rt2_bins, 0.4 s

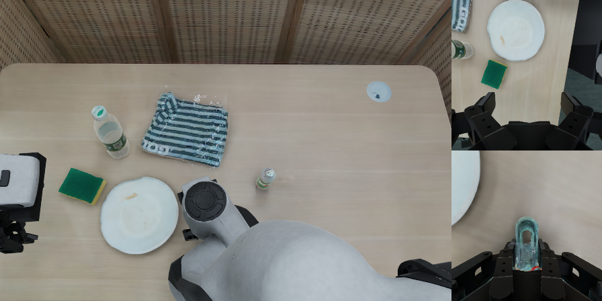R 314 -51 38, 0 0 -100, 29 -96 0, 26. L 334 251 312, 1 1 -100, -100 1 -1, 85. Camera 186 -66 896, 37 -4 -93, -9 -100 1

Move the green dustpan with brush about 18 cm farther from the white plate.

0 129 94 159 128 128 128 255 128 128 128 128 128 128 0
